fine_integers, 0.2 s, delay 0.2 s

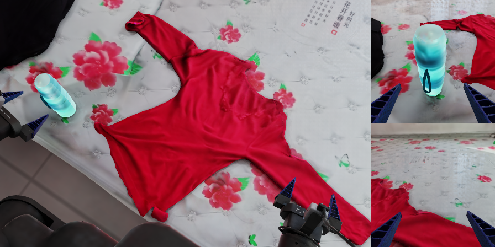R 445 -217 167, 95 14 -27, 14 -99 -1, 103. L 228 547 173, 87 -13 -48, -15 -99 -1, 102. Camera 143 -14 1185, 25 16 -95, 54 -84 0
44488,-21704,16724,-24253,-1640,-18340,10340,22778,54682,17314,26358,-2042,15635,10206

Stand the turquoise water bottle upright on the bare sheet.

44488,-21704,16724,-24253,-1640,-18340,10340,22240,54759,17376,26371,-2013,15624,10340
